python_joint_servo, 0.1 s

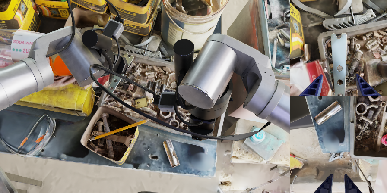R joints -122 -53 81 -91 -120 101 -104, 335 -111 206, -10 -6 -99, 98 -16 -9, 19. L joints 58 157 66 -90 108 44 59, 531 149 123, 44 -18 -88, -33 -94 2, 49. Camera 130 13 949, 34 4 -94, 12 -99 0
right.servo_j([-2.124, -0.927, 1.416, -1.584, -2.094, 1.757, -1.813])
right.gripper.move(0.019)
left.servo_j([1.013, 2.737, 1.145, -1.571, 1.883, 0.770, 1.030])
left.gripper.move(0.049)

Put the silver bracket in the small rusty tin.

right.gripper.move(0.020)
left.servo_j([1.027, 2.760, 1.153, -1.536, 1.896, 0.776, 1.044])
left.gripper.move(0.047)
